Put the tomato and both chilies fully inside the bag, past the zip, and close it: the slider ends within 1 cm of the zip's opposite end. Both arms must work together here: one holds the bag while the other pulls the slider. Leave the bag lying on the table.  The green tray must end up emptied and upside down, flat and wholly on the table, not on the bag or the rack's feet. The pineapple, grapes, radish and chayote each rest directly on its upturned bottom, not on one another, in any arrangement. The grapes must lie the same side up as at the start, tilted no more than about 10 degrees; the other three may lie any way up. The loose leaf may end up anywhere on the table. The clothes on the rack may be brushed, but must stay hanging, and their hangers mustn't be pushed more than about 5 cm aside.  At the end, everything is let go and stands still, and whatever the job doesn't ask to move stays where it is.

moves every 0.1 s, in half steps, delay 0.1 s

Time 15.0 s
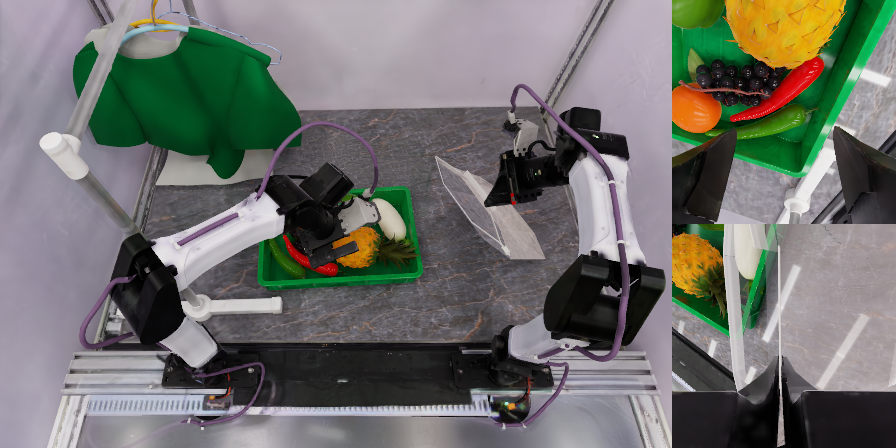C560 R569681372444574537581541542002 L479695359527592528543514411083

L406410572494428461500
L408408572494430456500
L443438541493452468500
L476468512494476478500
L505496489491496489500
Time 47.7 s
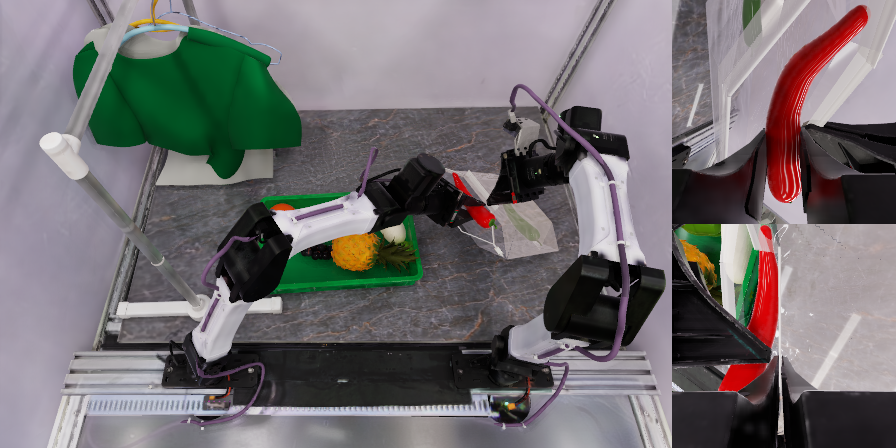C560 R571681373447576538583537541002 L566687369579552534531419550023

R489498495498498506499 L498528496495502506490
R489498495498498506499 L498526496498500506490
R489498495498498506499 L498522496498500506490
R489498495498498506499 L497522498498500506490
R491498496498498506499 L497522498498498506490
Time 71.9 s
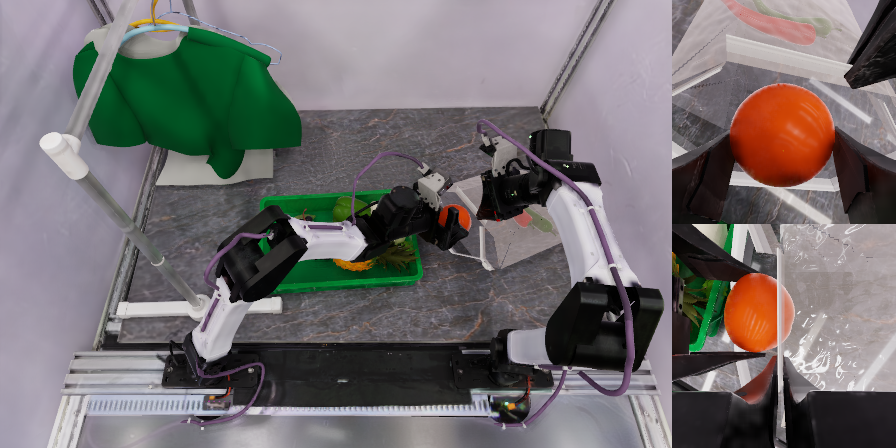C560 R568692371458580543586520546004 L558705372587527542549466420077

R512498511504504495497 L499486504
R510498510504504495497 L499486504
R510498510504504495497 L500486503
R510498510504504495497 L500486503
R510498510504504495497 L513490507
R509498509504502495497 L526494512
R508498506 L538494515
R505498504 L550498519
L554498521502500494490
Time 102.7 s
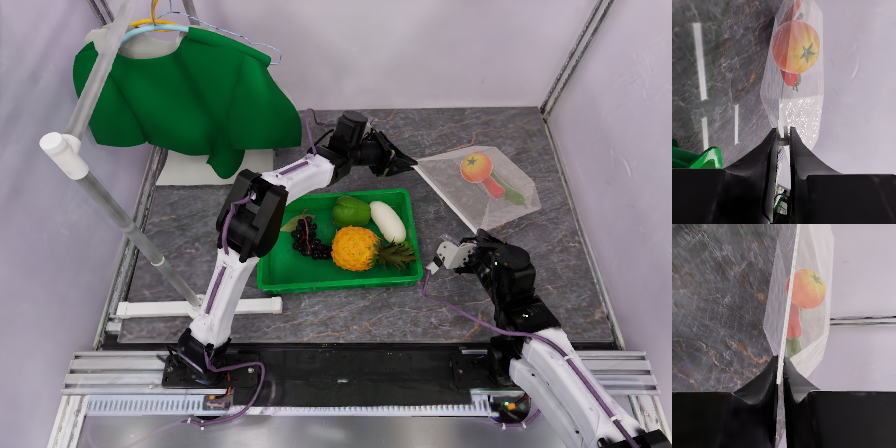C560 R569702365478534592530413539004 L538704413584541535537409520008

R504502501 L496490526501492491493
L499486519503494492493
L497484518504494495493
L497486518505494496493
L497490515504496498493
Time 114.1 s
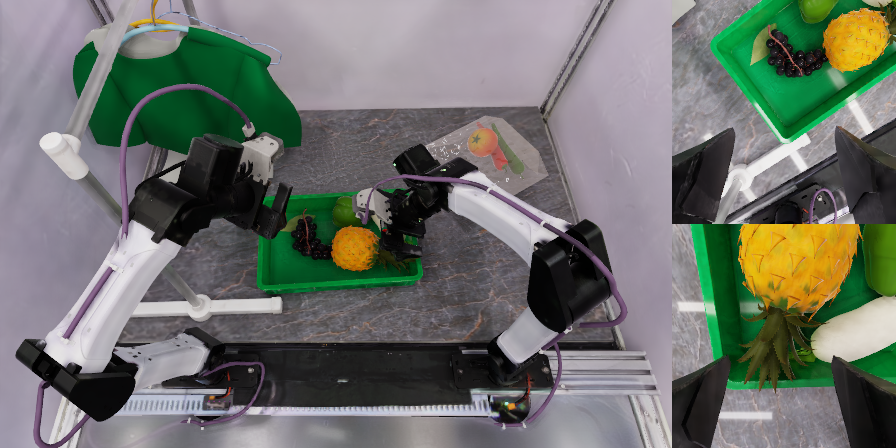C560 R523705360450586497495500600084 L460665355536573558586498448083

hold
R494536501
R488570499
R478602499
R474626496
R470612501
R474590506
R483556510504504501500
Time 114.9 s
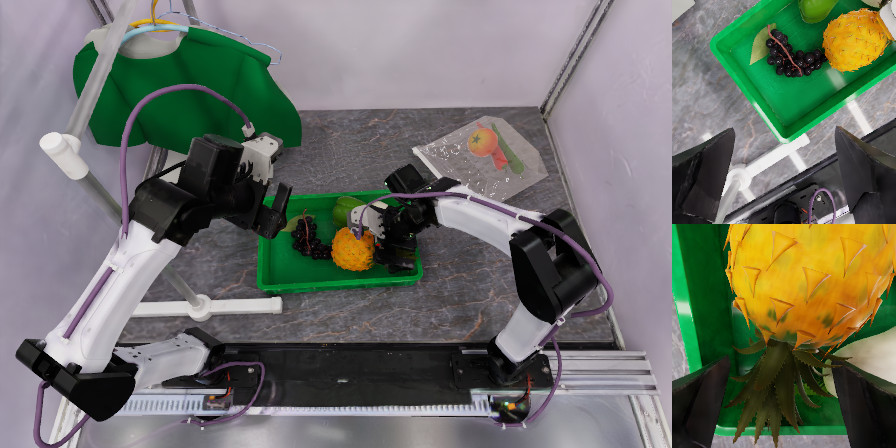C560 R519721359450586495494502600084 L460665355536573558586498449083

R490534507506504499500
R497528500
R502528497
R506528492497504493500
R509528491497504493500
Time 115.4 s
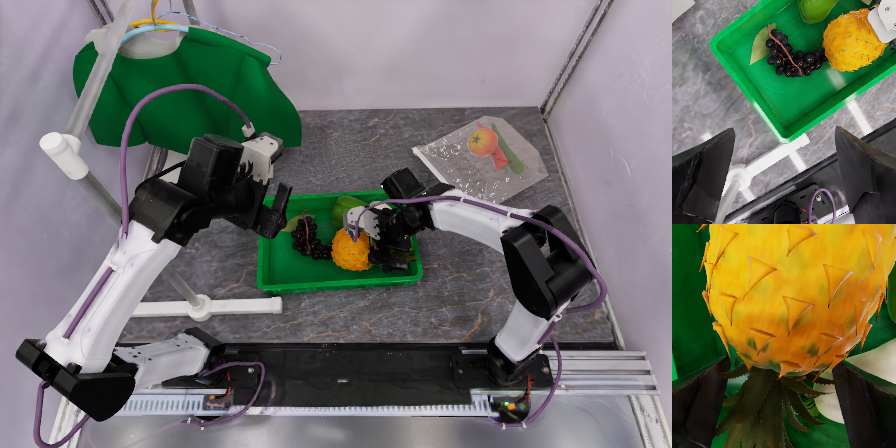C560 R517722361448585498495498600084 L460665355536573558586498449083

R509526491496502492500
R506518495496502495500
R503508500
hold
hold
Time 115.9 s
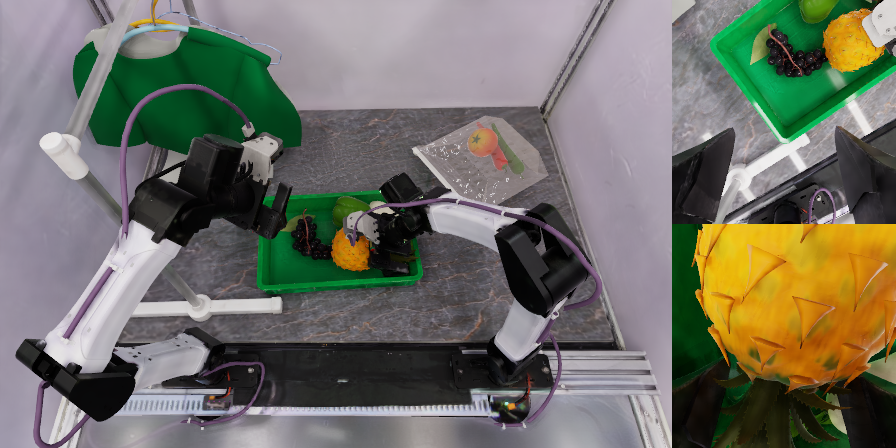C560 R518725360450587497496501600084 L460665355536573558586498449083

hold
R500500500500500500460
R500500500500500500460
R500500500500500500460
R500498497500498500460
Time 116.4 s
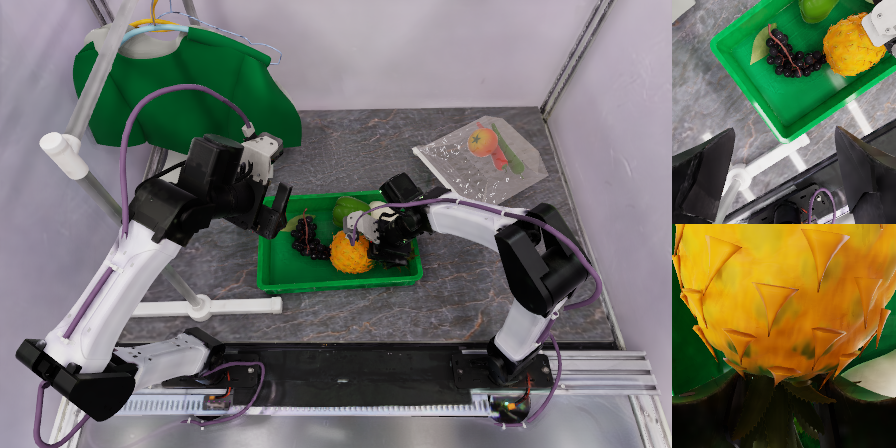C560 R518725360450587498496500600042 L460665355536573558586498449083

R500498497500498500460
R501498498500498500473
R501498498500498500475
R501500498500498500475
R500500497500500500475
R501452498500502500490
R501404498500506500490
R503360500502510501490
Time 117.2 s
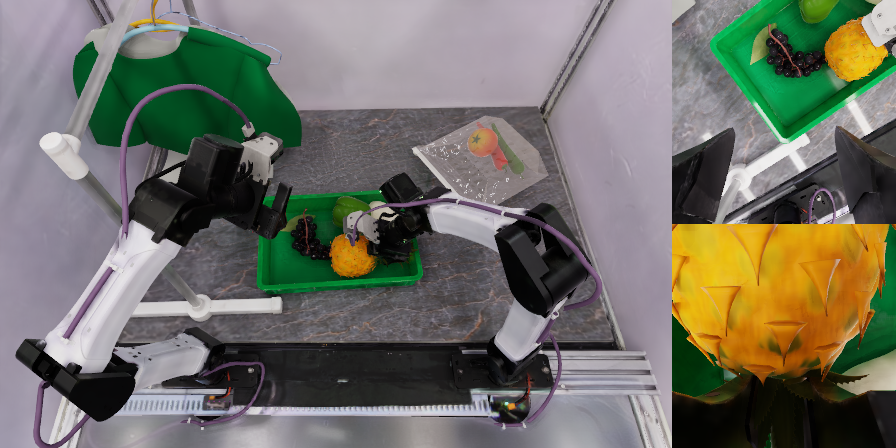C560 R520725359452588496496503600025 L460665355536573558586498449083

R499326504505514506490
R533348499507544507490
R573390481500574503490
R622444468494606501490
R652476467493630500490
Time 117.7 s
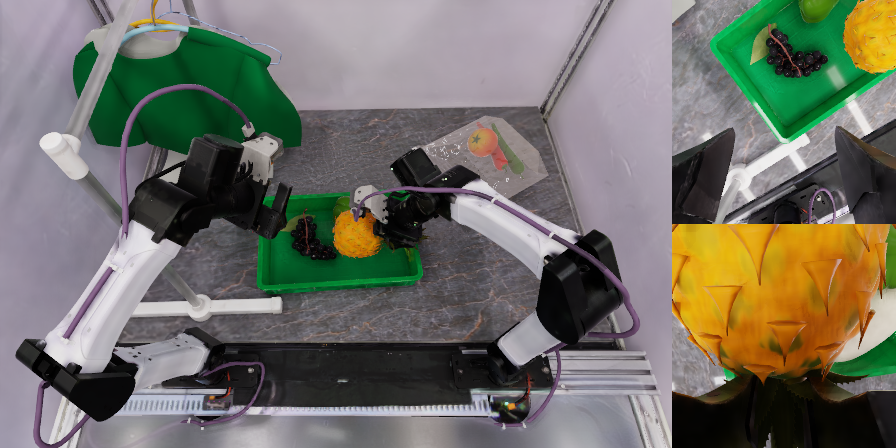C560 R526700357450586512520499598025 L460665355536573558586498449083

R664494471494642501490
R661492478499646502490
R658490483502648501490
R661492483503648502490
R638518484502630501490
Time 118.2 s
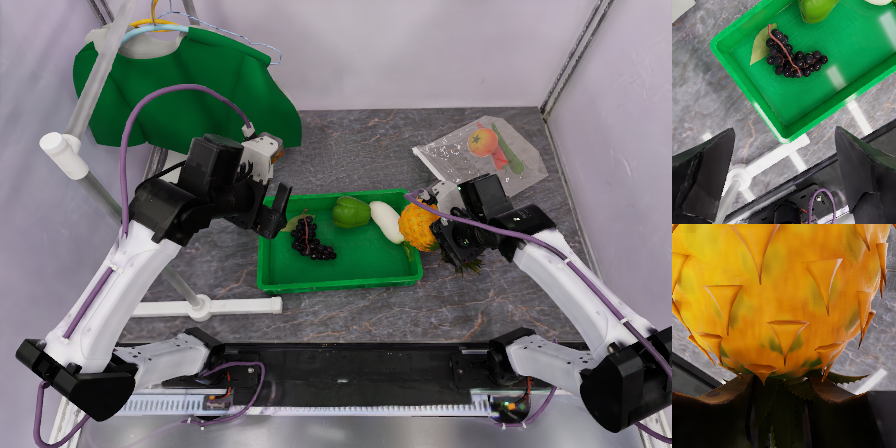C560 R557700350475587543587500550025 L460665355536573558586498449083

R615540484502608501490
R571578494501570498490
R537600507503540500490
R515602523510522500490
R507590537517512500490
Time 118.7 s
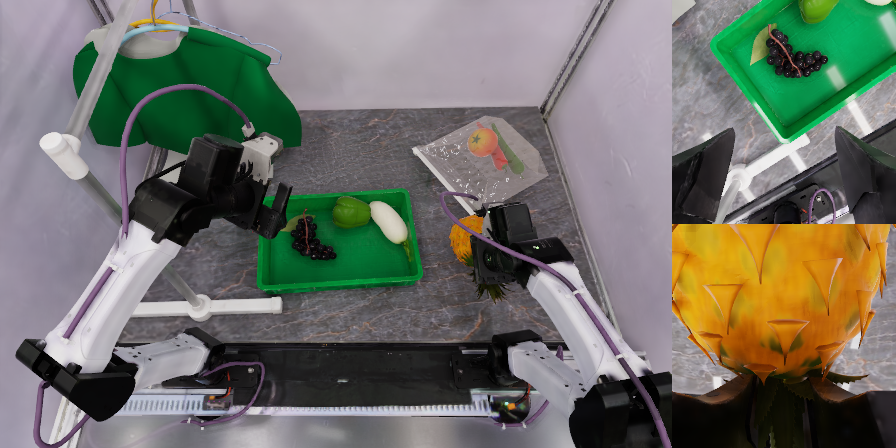C560 R571717342496591541600500509025 L460665355536573558586498449083

R504560550524510500490
R503538554524508500490
R504512552524508500490
R506502539517508500490
R506496529513508499540
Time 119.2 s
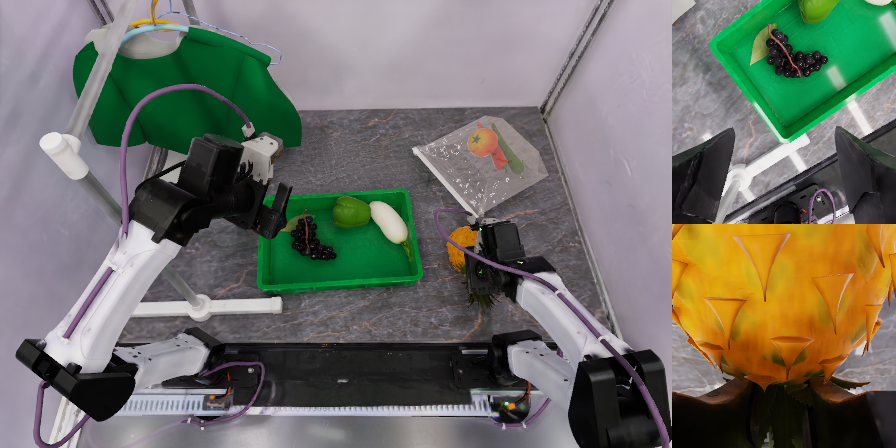C560 R570727346495588547600501508025 L460665355536573558586498449083

R506496522510508497540
R507496517508508499540
R508496516507508497524
R508496513506506499520
R506498509504504498513
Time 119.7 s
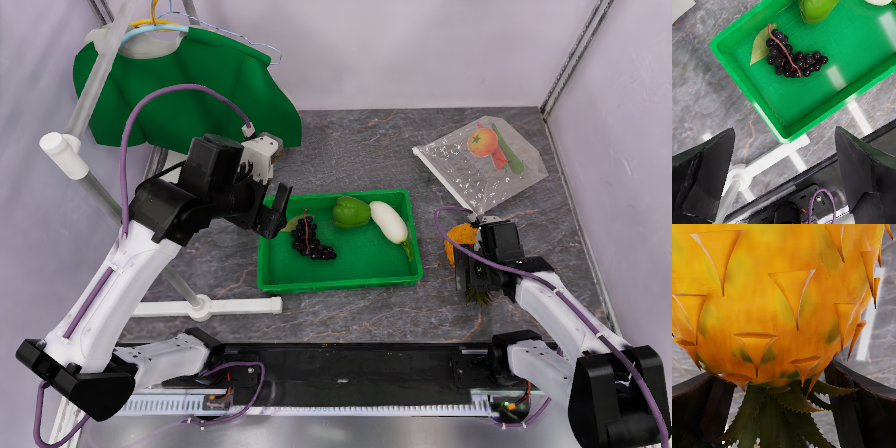C560 R571727347497587549600501506083 L460665355536573558586498449083

R504498505
hold
hold
R501462488
R499424477
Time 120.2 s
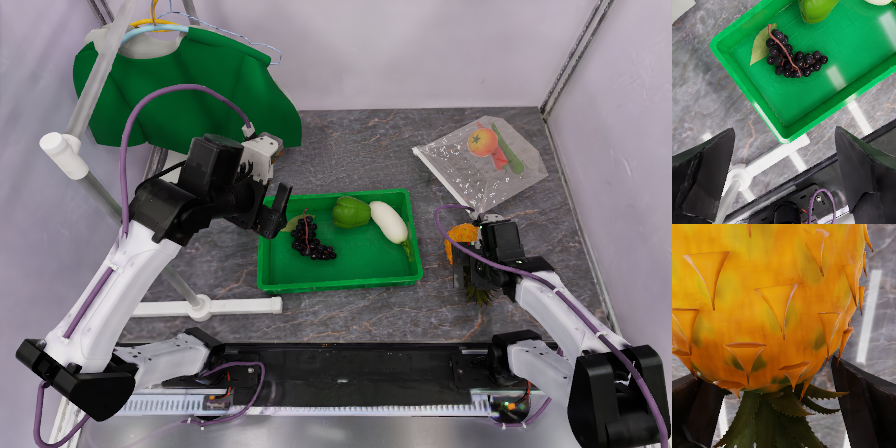C560 R572727348498586550600500504084 L460665355536573558586498449083

R500382473
R499352477
R481372489495492496500
R464406496486486492500
R431454517479476485500
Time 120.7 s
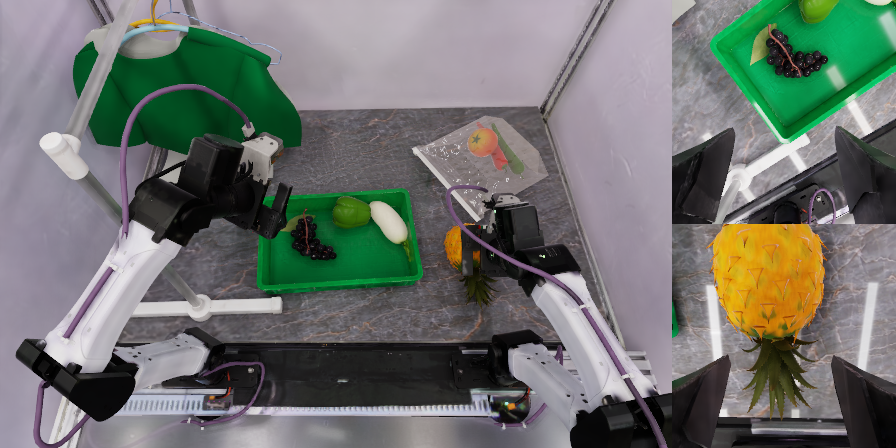C560 R569703349497583556600500506084 L460665355536573558586498449083

R413480538478472479500
R401488559485468477500
R397482571492468477500
R397474581498468479500
R393468586501468481500
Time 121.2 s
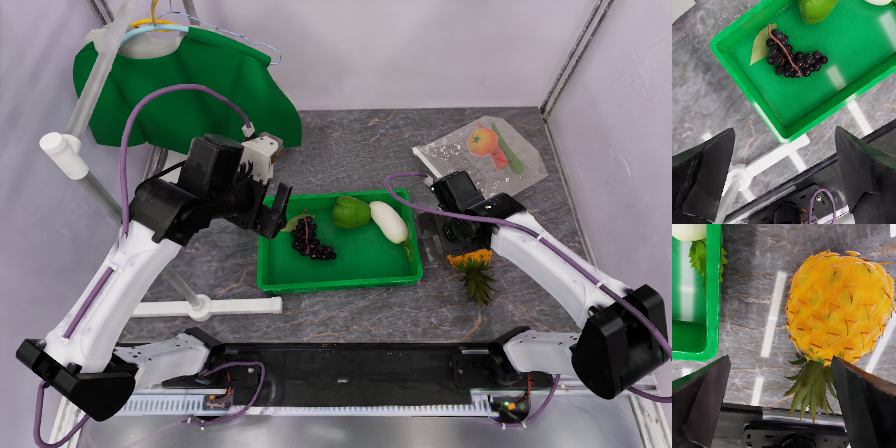C560 R550704359499591541595488529084 L460665355536573558586498449083

R392472585498466479500
R394476579495462476500
R397478574493458475500
R402480570492456474500
R429504557493462475500
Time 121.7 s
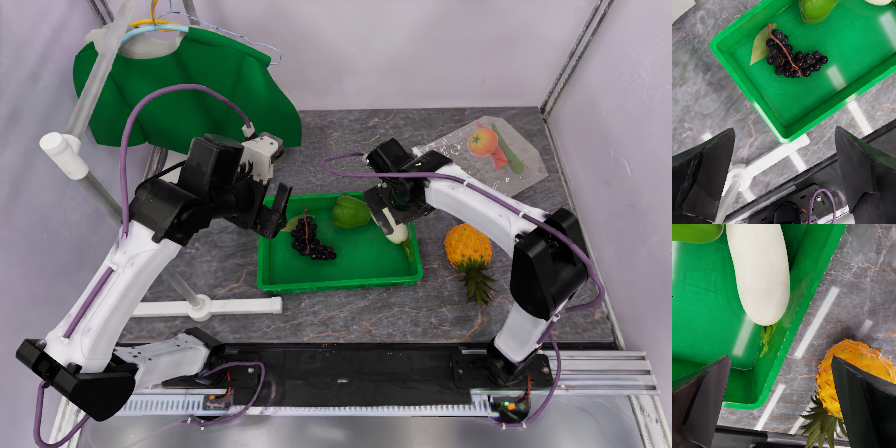C560 R527703377500592539586480548084 L460665355536573558586498449083

R450526548494468478500
R483526520493478483500
R497506508497484488500
R498484503500490493500
R498472503502492497500
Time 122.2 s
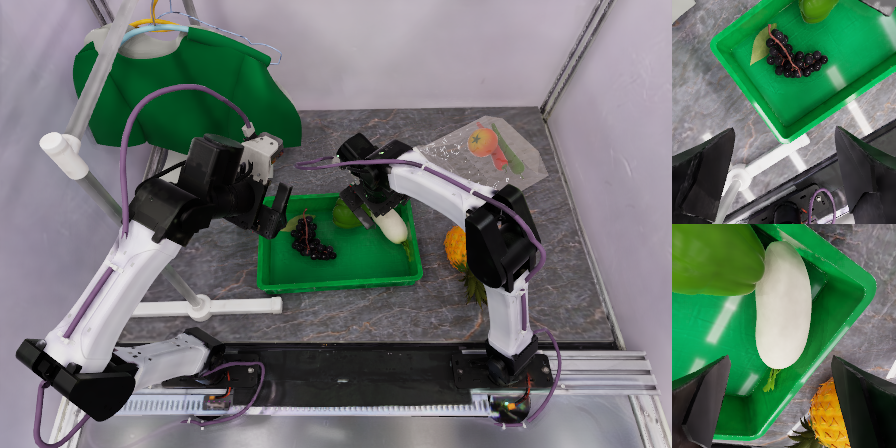C560 R521710382504594535578476558084 L460665355536573558586498449083

R496472502502492497500
R497476500501492498500
R498480499501494498500
R498488496
R499492494
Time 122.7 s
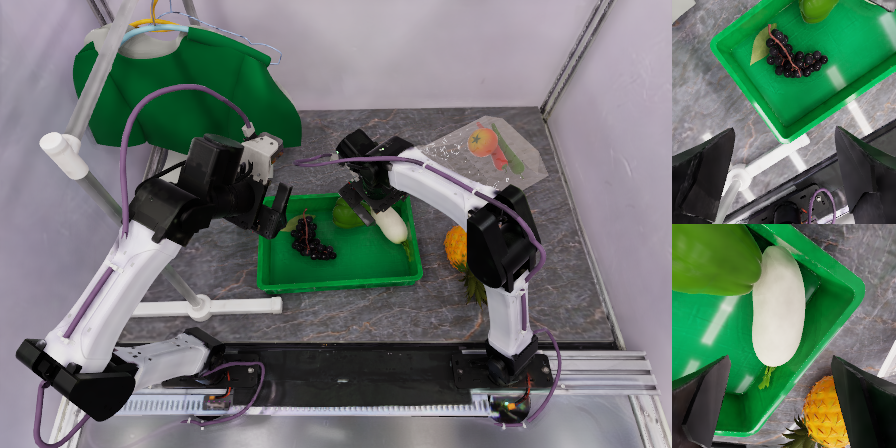C560 R521708383504593535576474560084 L460665355536573558586498449083

R498494496
R498496499
R499496502
R499496502
R499496502
R499496502
R499496502
R499496502
R499496502
R500496503
hold
R500516503502494501500
R499536504502486501500
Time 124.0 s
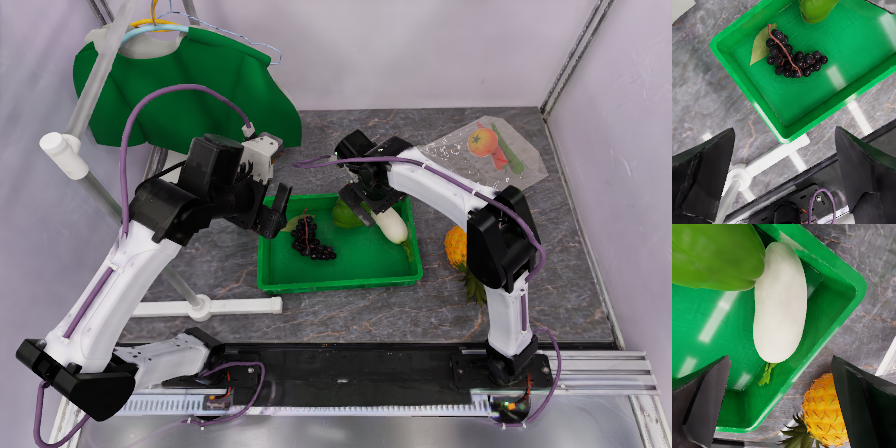C560 R520707383504593536576474560084 L460665355536573558586498449083

R503568512500488500500
R508598516497490498500
R509604521496494499500
R508610526
R509604521494498498500
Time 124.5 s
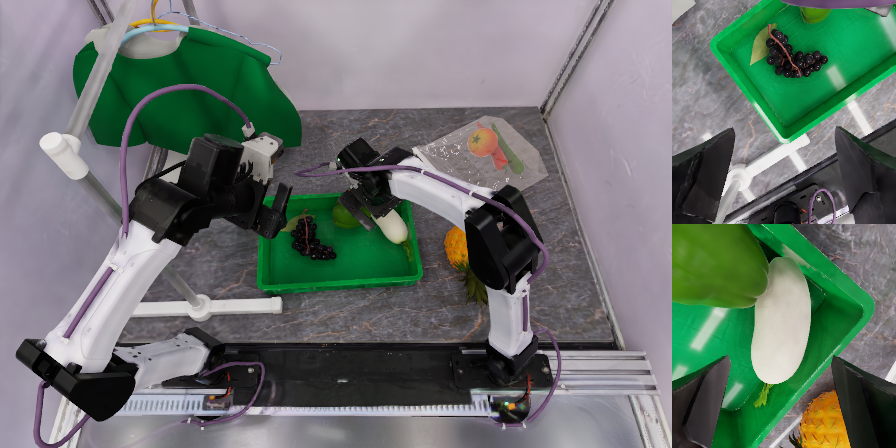C560 R520715386501592539573472563084 L460665355536573558586498449083

R508596513491498499500
R505574504491498499500
R505558496491498499500
R506550492491498499500
R508550489490498497500
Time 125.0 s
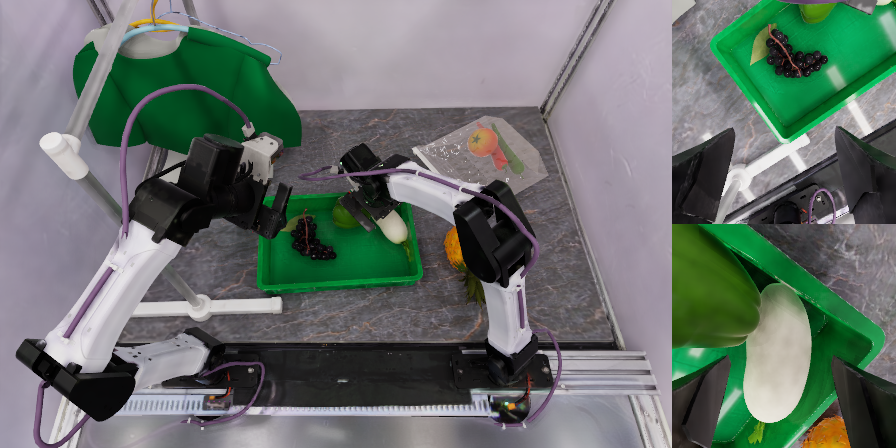C560 R520721389500591541573472562084 L460665355536573558586498449083

R511550485488498496500
R511548485488498496500
R511544485488498496500
R508532489490500497500
R504514495
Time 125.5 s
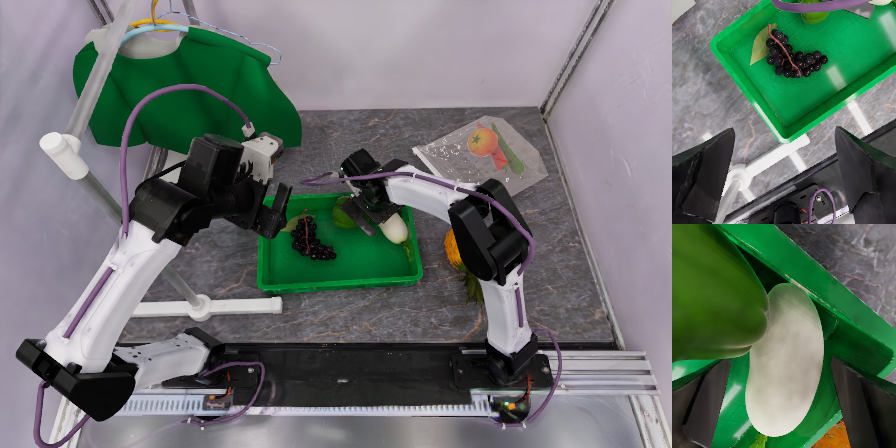C560 R522727387502593536572474564084 L460665355536573558586498449083

hold
hold
hold
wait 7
R499496502500500500460
R499496502500500500460
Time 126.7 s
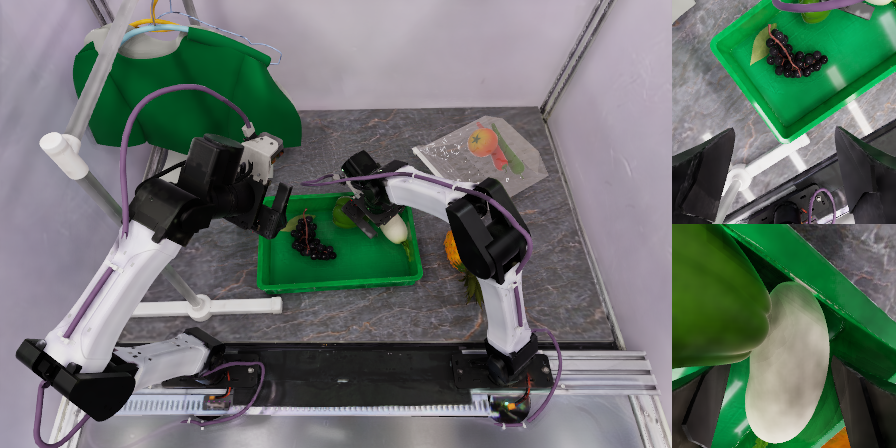C560 R522728387501593535572475565074 L460665355536573558586498449083

R499496502501500498460
R499496502501500498460
R500496503503500500460
R502496504503500500460
R502448504503504500490
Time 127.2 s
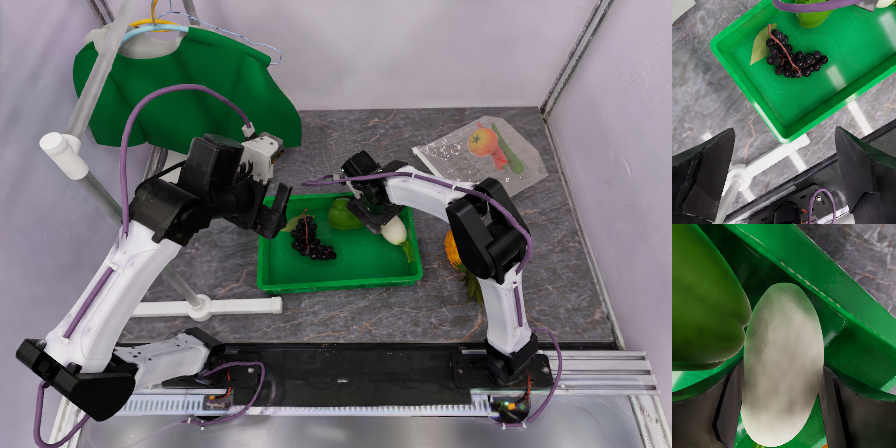C560 R522728387501594535572475565055 L460665355536573558586498449083

R500402503503506500490
R500356503503510500490
R504332498504512501490
R528336486501516498490
R546346477500520497490
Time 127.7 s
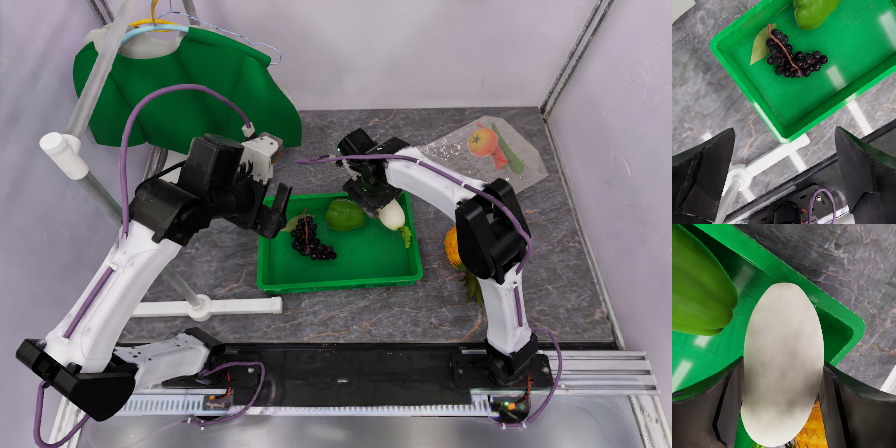C560 R519708390501593536574475562055 L460665355536573558586498449083

R602390465498536496490
R645430460498550496490
R686462457496564495490
R700480459499568494490
R690490462501568496490
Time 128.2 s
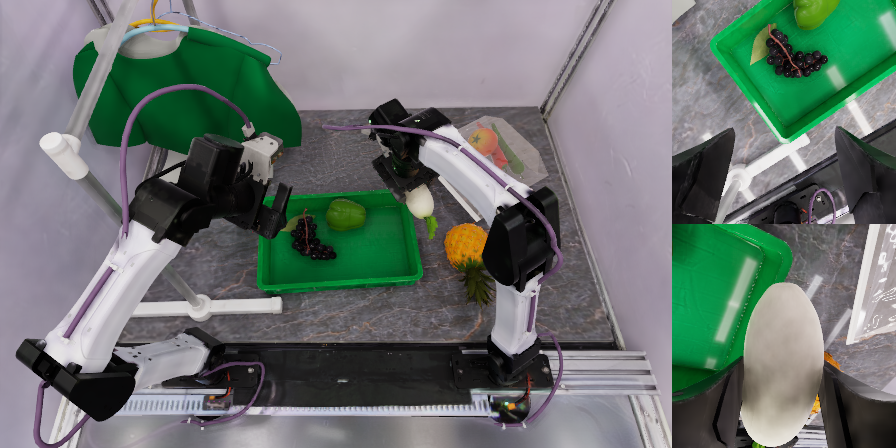C560 R543694386511594533588476540055 L460665355536573558586498449083

R681496461502566497490
R676496465504564498490
R677494467505564496490
R675494469505562496490
R673496469505562496490
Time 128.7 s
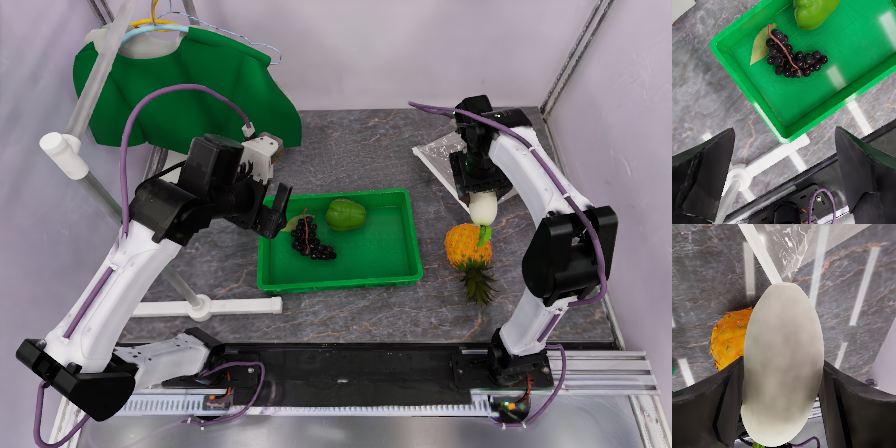C560 R579694380524594524597476500055 L460665355536573558586498449083

R654512471504556495490
R635524474504550495490
R585562482504532495490
R543594492504516495490
R513622499504506495490
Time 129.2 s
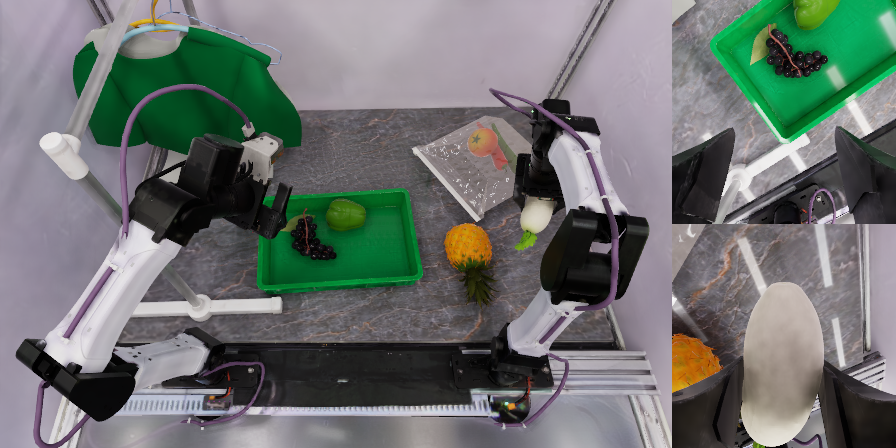C560 R604701375530594514593475472055 L460665355536573558586498449083

R506630509508502496490
R508622520511502495490
R508618523511502495490
R509592521511502495490
R507570517511502495490
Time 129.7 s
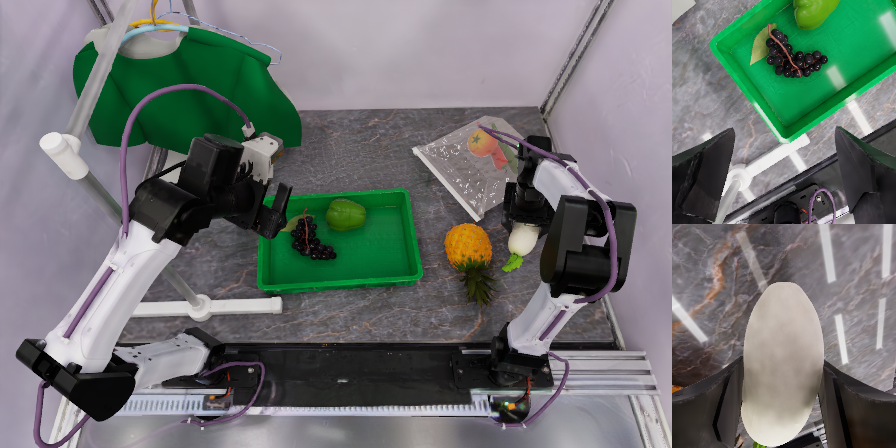C560 R604724375530595513593475472055 L460665355536573558586498449083

R508540513509502494490
R506522509508502496490
R506512502504502495525
R504512495501502496525
R503512490500502497523
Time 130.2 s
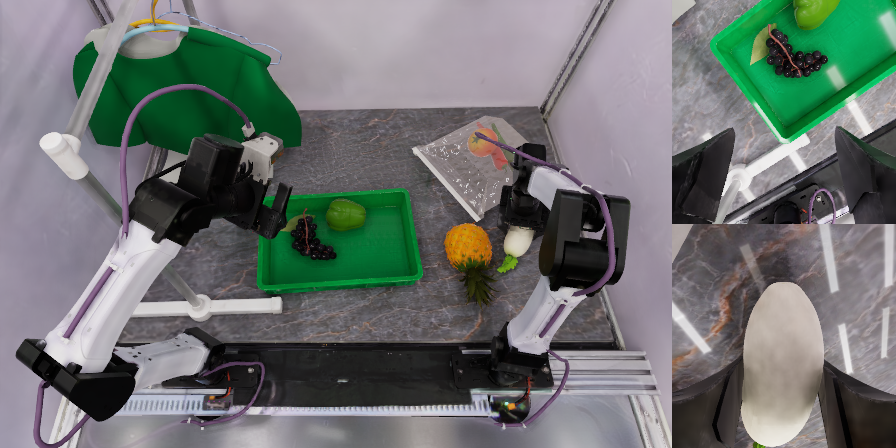C560 R604727378530594518592476470077 L460665355536573558586498449083

R504512488
R504510488
R502504494
hold
R491464496
